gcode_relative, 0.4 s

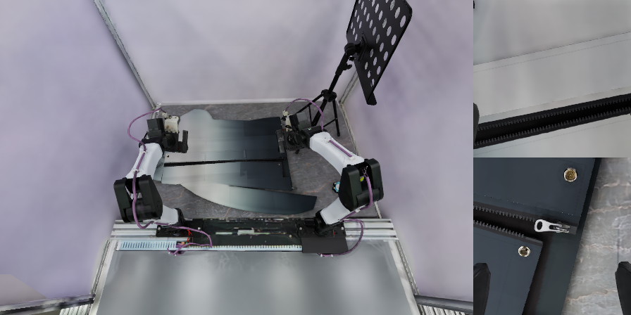R 349 -183 117, 50 18 -85, 25 -97 -6, 73. L 359 336 129, 64 -11 -76, -16 -99 0, 87. Camera -174 23 944, 50 3 -87, 1 -100 -3

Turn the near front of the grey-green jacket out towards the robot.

T1 G91 G1 X-19.5 Y4.5 Z-9.2 A6.3 B8.2 C-0.2 S52.4
T2 G91 G1 X9.6 Y-43.2 Z-13.1 A1.1 B10.3 C3.1 S87.0
